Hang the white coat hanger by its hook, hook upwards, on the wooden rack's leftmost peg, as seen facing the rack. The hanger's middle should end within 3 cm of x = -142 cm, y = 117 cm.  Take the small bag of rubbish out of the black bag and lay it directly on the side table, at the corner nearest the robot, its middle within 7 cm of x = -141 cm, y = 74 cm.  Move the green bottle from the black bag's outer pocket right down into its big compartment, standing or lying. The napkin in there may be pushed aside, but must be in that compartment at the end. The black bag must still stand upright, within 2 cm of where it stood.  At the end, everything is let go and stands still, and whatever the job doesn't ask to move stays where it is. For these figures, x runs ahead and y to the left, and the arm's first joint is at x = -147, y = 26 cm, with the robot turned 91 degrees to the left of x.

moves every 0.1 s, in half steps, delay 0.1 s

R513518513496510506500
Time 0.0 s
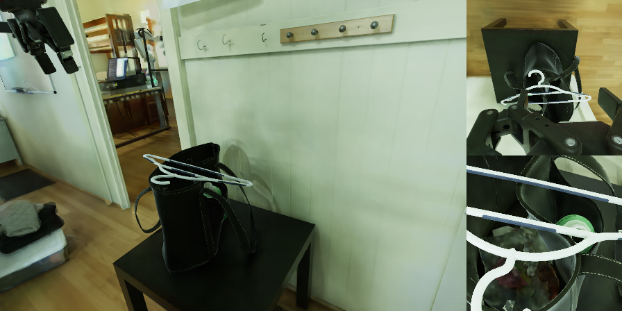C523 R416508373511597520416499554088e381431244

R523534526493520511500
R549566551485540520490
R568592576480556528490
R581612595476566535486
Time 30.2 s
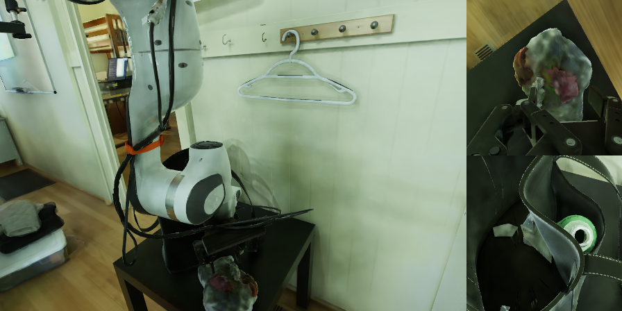C523 R486630370502600503406503465067e459465335

R491298467496548514500
R489300468496550514493
R490304472496552514500
R487328494496554514494
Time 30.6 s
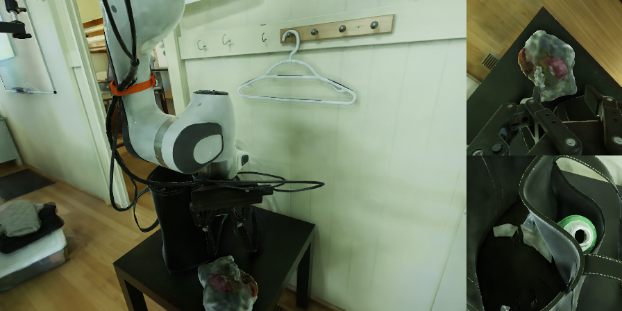C523 R486604368497600505401497489059e453443319

R484350516496554512500
R479394562498556513495
R472428600498558513500
R470464637499562515494
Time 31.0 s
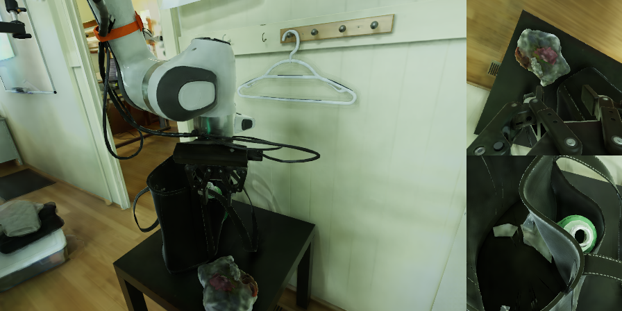C523 R484583372493600506402492517053e442431311

R473486663499562517500
R476502681501564516493
R481514688502564518500
R486524678499562517495
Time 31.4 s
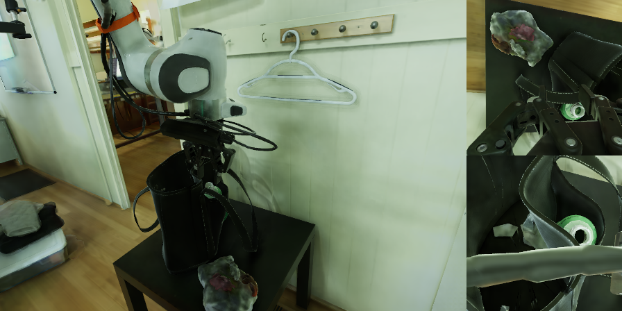C523 R477579398489599512414485549044e441434318

R491530668499558517500
R504538619498542513500
R512546574497526509500
R518538534496512508500
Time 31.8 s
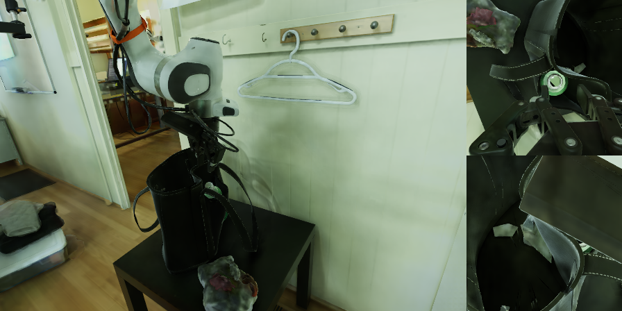C523 R473581416487598516428479566042e443440327

R520526516496506506500
R518514511495504504500
R514506510
R511502509
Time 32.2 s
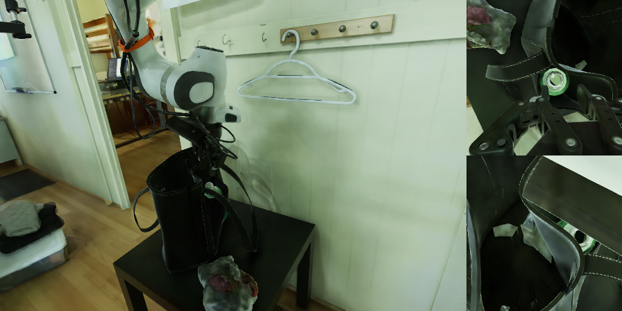C523 R474585418486598516430479569042e445444330

R509502508
R509504508
R506506506
R503506503
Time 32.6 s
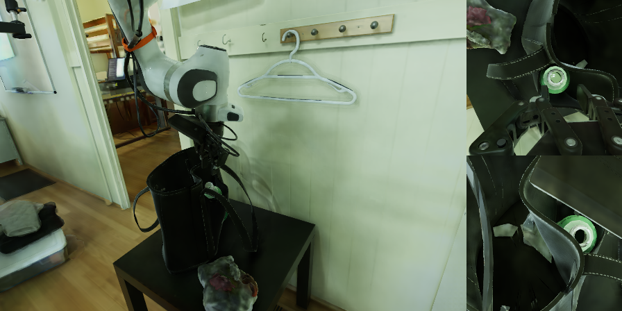C523 R475585419485598515431479569042e445444330

R500504500
hold
hold
hold
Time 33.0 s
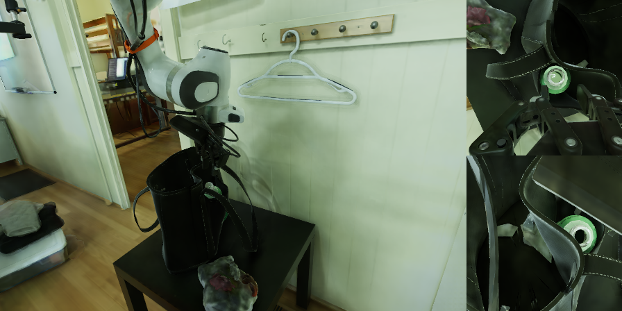C523 R476586419485598514431479570042e445446332

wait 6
R498512501
R497526503
R494550506
R493574511
R495586516
R498592524
R502578525505502496500
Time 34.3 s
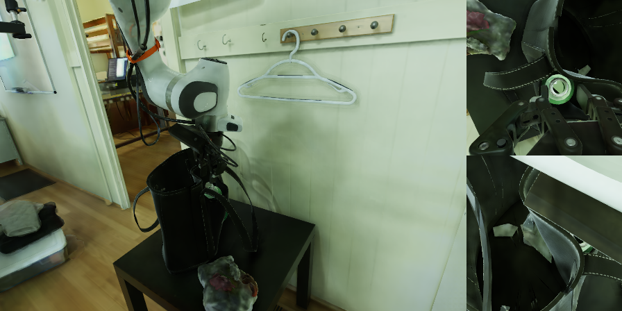C523 R473593418483598513431479570042e446449334

R504562524505500496500
R509538520505500496500
R510524516
R508518512
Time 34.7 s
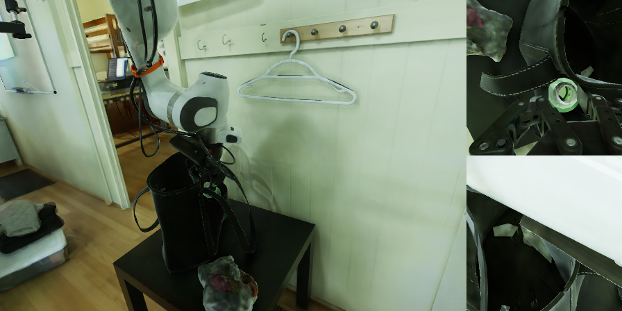C523 R472600420483598513432479570042e448454337

R508514512504500494500
R508512512504500494500
R507512508
R504510505501500497460
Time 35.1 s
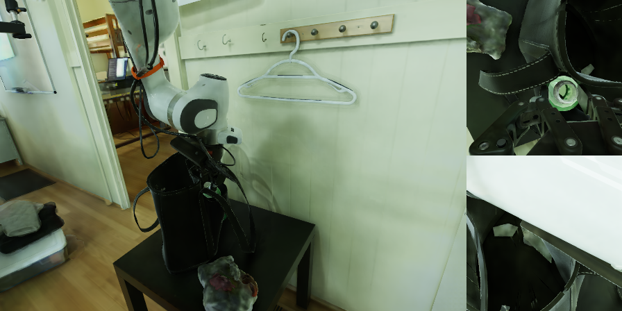C523 R473601421485598515431479570042e449455338

R503506503499500498460
R503502501500500500462
R503500501500500500471
R500500500500500500472
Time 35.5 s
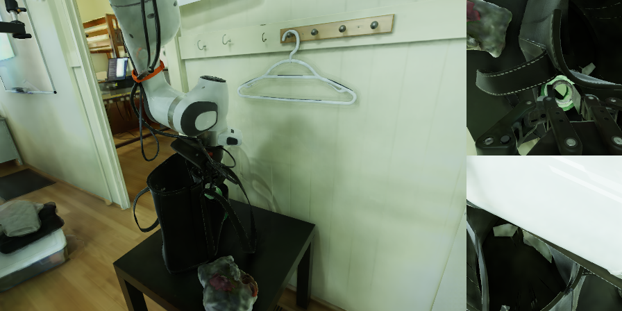C523 R473602421485598515431479569028e449456338

R500500500500500500472
R500500500500500500472
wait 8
R500488500497500503490
R499476504495498504490
R498450507490498508490
R495426510485496511490
R492384507479496511490
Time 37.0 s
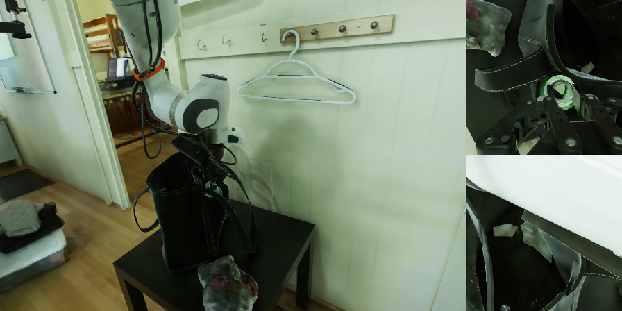C523 R474601423484598513431479570028e448456338

R490350501472498511490
R488324496469498508490
R485312492466498507490
R485308494468498504490
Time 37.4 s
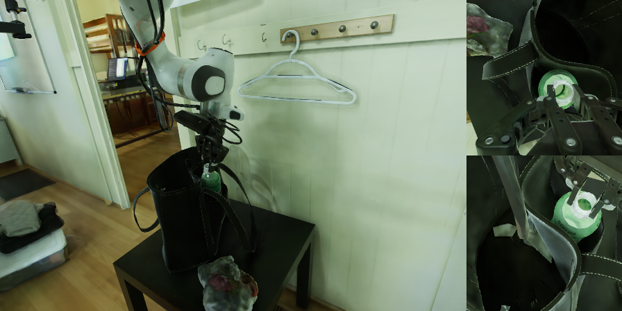C523 R474583425479598501432484571027e445451337

R485312501468500504490
R489314510468500506490
R491316518468500506490
R490324520471496508490
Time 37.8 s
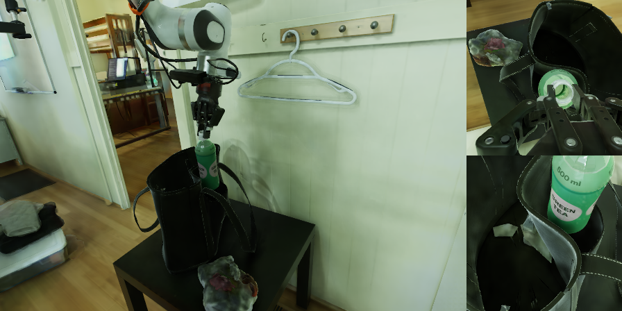C523 R473556427478597486432495573027e439445336

R489334523473492507490
R467382509480472504490
R448428496489452504490
R425470477493432504490
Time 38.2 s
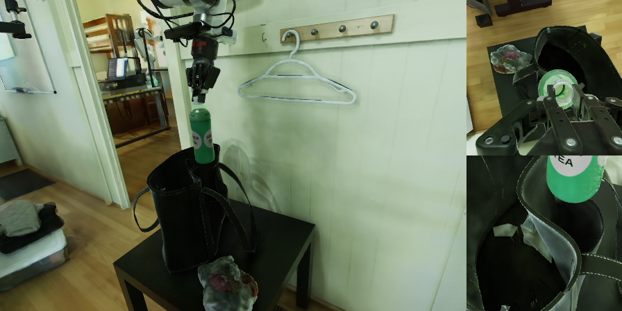C523 R470531429480594474427504568027e436446339

R407488462497420505490
R399490443499412504490
R397484431501410504490
R408500427503416503490
